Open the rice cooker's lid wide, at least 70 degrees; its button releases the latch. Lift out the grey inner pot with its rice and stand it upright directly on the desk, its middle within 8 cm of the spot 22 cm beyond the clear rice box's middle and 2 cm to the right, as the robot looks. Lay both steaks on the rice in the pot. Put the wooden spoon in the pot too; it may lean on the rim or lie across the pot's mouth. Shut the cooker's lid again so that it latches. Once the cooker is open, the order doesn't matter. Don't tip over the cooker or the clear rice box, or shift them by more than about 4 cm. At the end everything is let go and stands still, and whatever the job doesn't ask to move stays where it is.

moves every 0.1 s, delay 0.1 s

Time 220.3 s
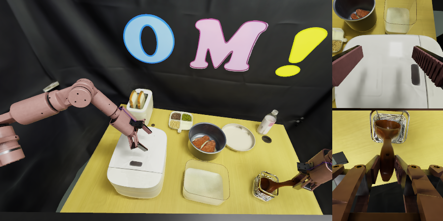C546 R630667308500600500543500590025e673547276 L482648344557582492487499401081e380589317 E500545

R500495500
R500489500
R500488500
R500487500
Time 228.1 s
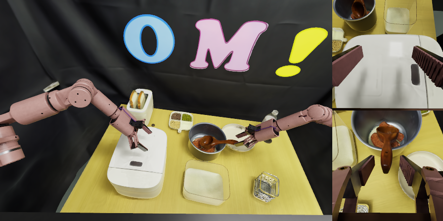C546 R588670362452585523543500590047e659580289 L482648344557582492487499401081e380589317 E500545

R506490498
R504490498
R504489498
R503488499
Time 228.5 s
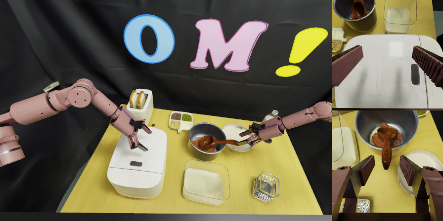C546 R590666361452585523543500590047e662576288 L482648344557582492487499401081e380589317 E500545

R503489499
R502489500
R502489500
R502488500
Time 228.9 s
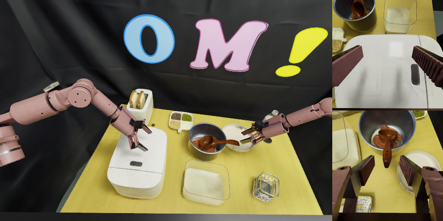C546 R591661360452585522543500590047e663573288 L482648344557582492487499401081e380589317 E500545

R502488500
R501493500
hold
hold
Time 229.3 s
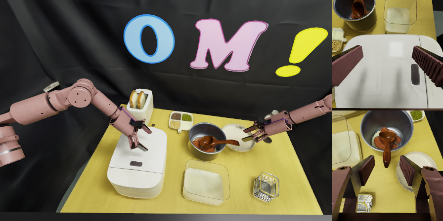C546 R592657360452585522543500590047e664570288 L482648344557582492487499401081e380589317 E500545

hold
hold
hold
hold
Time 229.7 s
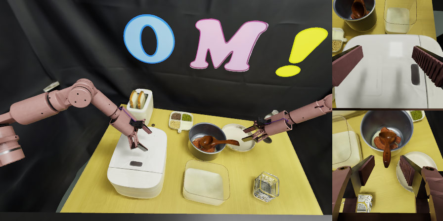C546 R592657360452585522543500590047e664570288 L482648344557582492487499401081e380589317 E500545

hold
hold
hold
hold
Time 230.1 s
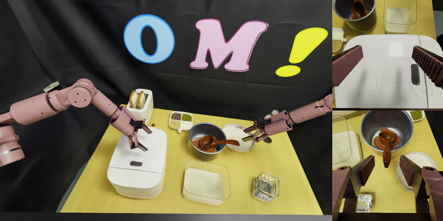C546 R592657360452585522543500590047e664570288 L482648344557582492487499401081e380589317 E500545

hold
hold
hold
